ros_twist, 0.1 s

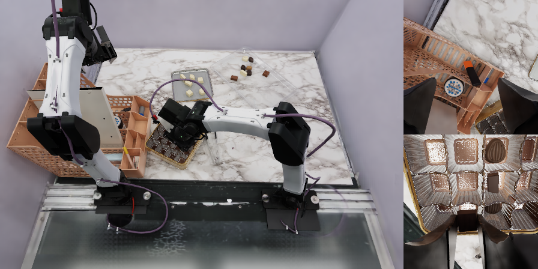R 180 88 78, 17 37 -91, 89 -45 -1, 25. L 373 377 293, 55 33 -77, 52 -86 0, 86. Camera -189 15 839, 48 1 -88, 2 -100 0

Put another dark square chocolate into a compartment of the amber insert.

right_twist: {linear: {x: 0.001, y: -0.003, z: 0.003}, angular: {x: 0.00, y: 0.00, z: 0.00}}
right_gripper: {position: 0.000}
left_twist: {linear: {x: 0.000, y: 0.000, z: 0.000}, angular: {x: 0.00, y: 0.00, z: 0.00}}
left_gripper: {position: 0.086}
